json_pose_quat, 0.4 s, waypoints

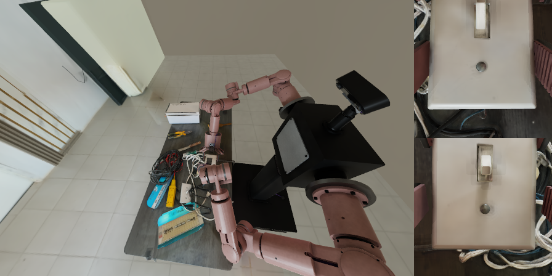R 411 8 153, 2 38 -93, 100 -4 1, 80. L 411 53 152, -3 -50 -87, -100 3 1, 69. Camera 390 376 865, 7 -60 -80, -99 -12 0
{"right": {"position": [0.411, 0.008, 0.153], "rotation": [0.130, -0.705, -0.682, -0.142], "gripper": 0.080}, "left": {"position": [0.411, 0.053, 0.152], "rotation": [0.190, 0.672, -0.693, 0.177], "gripper": 0.069}}

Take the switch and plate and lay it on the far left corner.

{"right": {"position": [0.432, -0.004, 0.186], "rotation": [0.120, -0.752, -0.632, -0.145], "gripper": 0.081}, "left": {"position": [0.434, 0.076, 0.151], "rotation": [0.176, 0.712, -0.653, 0.189], "gripper": 0.056}}
